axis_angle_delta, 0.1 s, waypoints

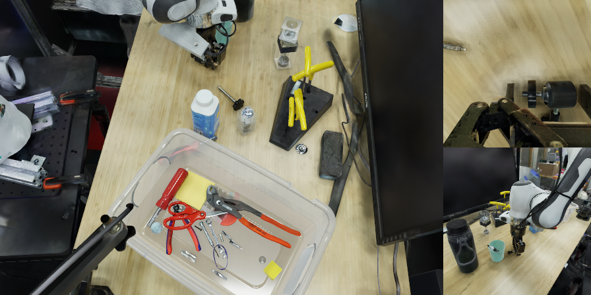R 511 229 11, 0 0 -100, -76 65 0, 72. Camera 517 -466 815, 3 45 -89, 100 -6 0

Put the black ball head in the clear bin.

position: -0.1 -0.2 0.1; rotation: -0.22 0.62 0.75 0.2; gripper: 7.2
